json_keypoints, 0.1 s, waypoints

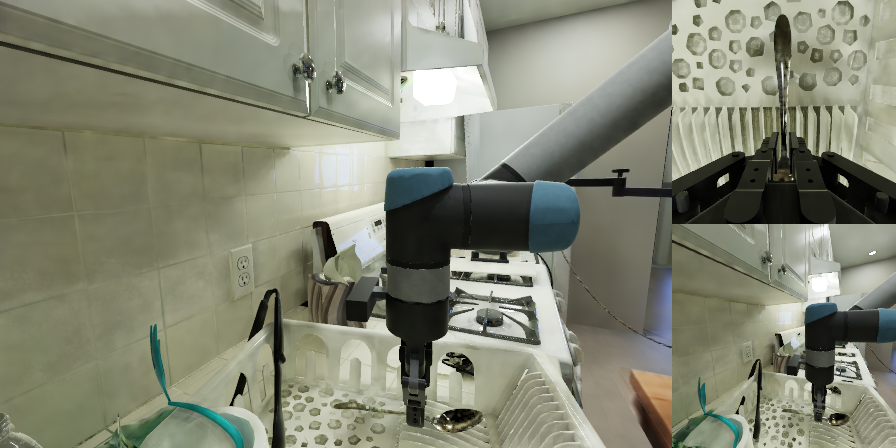R 537 96 81, -1 0 -100, -11 -99 0, 10. Camera 567 486 380, 17 -97 -15, -99 -17 -2
{"arm": {"points": [537.7, 96.0, 200.7, 538.6, 111.0, 80.7, 535.2, 81.5, 80.6]}}

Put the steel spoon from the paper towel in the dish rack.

{"arm": {"points": [538.0, 95.1, 194.7, 538.5, 105.7, 74.7, 536.2, 85.8, 74.7]}}
